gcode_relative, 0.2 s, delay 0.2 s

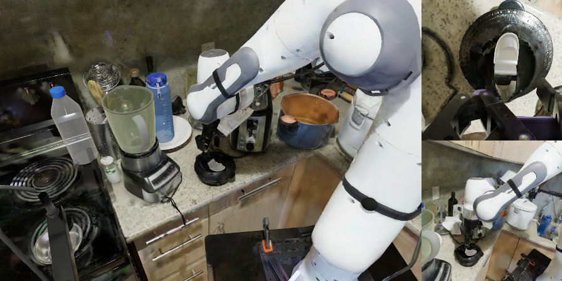R 421 234 113, 0 1 -100, -71 71 0, 55. Camera -254 323 746, 75 -9 -66, -13 -99 0

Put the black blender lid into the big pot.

G91 G1 X0.0 Y0.4 Z0.0 A0.0 B0.0 C0.0 S55.9
